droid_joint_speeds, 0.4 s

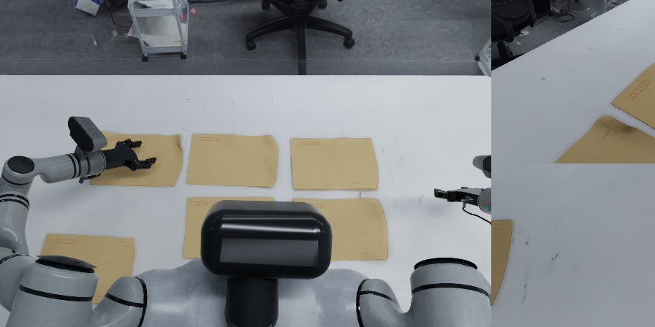R joints -11 73 -80 -84 -104 -61 152, 311 -500 76, 50 5 -86, 9 -100 0, 64. L joints -15 -87 94 52 -105 -59 86, 427 288 47, 52 -56 -65, -74 -68 0, 63. Camera -49 7 944, 45 1 -89, 1 -100 0

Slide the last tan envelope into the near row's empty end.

[0.00, 0.00, 0.00, 0.00, 0.00, 0.00, 0.00, 0.00, 0.39, 0.05, -0.05, 0.35, -0.06, -0.05, 0.05, 0.00]
